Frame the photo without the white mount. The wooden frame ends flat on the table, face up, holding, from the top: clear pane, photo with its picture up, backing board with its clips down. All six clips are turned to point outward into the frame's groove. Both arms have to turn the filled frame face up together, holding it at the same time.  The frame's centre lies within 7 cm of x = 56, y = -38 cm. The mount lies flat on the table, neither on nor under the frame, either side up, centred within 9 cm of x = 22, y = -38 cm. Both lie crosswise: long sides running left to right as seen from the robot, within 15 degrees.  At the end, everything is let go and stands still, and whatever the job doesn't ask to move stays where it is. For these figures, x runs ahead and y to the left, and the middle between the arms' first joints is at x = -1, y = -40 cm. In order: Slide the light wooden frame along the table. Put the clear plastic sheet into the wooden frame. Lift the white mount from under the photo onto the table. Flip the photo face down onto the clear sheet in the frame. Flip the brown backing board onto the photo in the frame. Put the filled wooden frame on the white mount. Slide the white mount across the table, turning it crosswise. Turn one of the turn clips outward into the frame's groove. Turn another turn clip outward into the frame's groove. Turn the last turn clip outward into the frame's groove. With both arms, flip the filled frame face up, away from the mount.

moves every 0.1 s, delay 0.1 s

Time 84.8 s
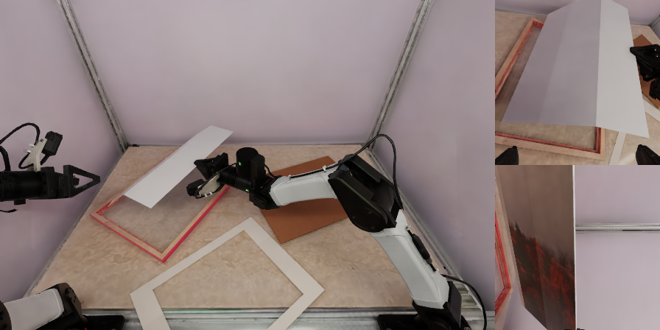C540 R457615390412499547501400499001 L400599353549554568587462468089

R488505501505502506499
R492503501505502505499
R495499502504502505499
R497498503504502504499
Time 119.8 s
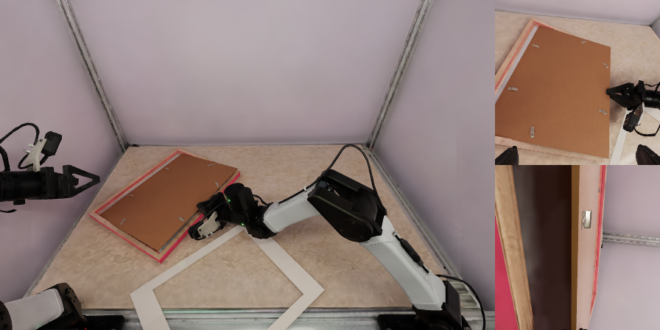C540 R457649378416529546474404513005 L400599353549554569587463468089

R490468501503501511496
R490469501503501511496
R491470501503501510496
R491471501503501510496
R492471502503500510496
R493472503503500509496
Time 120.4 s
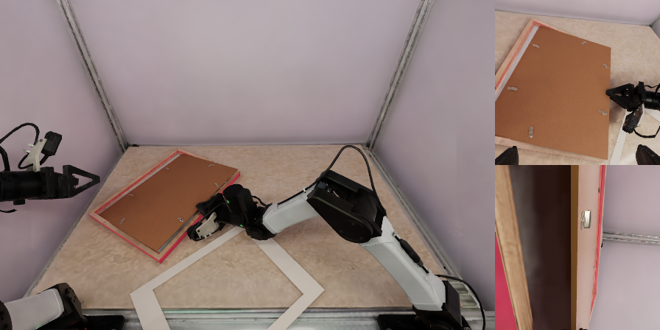C540 R457649377417528548475404514005 L400599353549554569587462468089

R494472503503499509496
R495474503504499508496
R497477503504500507497
R497480502503499506497
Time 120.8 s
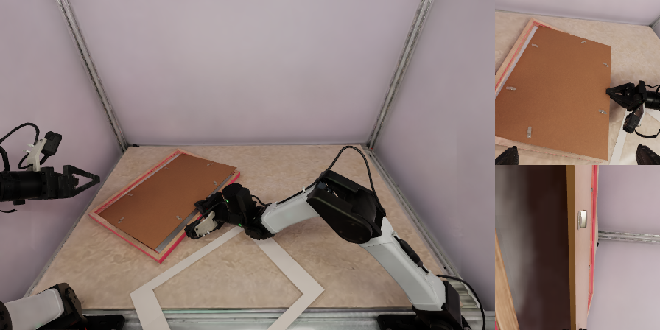C540 R456647377416526548478403513004 L400599353549554569587462468089

R498484502503499504497
R499488501502499503497
R500492501
R501495500
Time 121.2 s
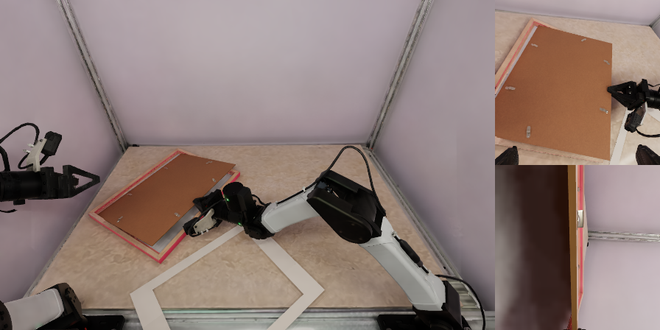C540 R455643378415521549482402511003 L400599353549554569587462468089

R501496500
R501497500
R501497500
R501497500
R501497500
R501497500
R501497499
